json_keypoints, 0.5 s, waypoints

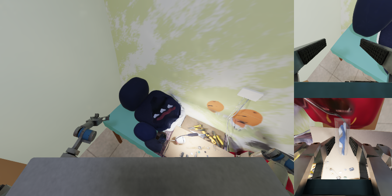R 215 -694 37, 1 0 -100, -86 51 -1, 44. L 570 402 223, 75 1 -67, 1 -100 0, 93. Base. Camera 51 -1 1011, 69 0 -73, 0 -100 -1
{"right": {"points": [213.7, -694.5, 156.6, 242.6, -710.3, 37.0, 187.8, -678.1, 36.4]}, "left": {"points": [480.6, 400.7, 303.3, 570.9, 346.0, 223.1, 569.2, 458.8, 223.6]}, "base": [0.0, 0.0, 0.000]}

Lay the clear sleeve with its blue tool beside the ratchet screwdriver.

{"right": {"points": [216.7, -656.0, 161.4, 239.4, -665.9, 41.5, 191.1, -662.5, 41.8]}, "left": {"points": [480.0, 401.0, 302.9, 570.2, 346.3, 222.6, 568.5, 459.2, 223.1]}, "base": [0.0, 0.0, -0.001]}
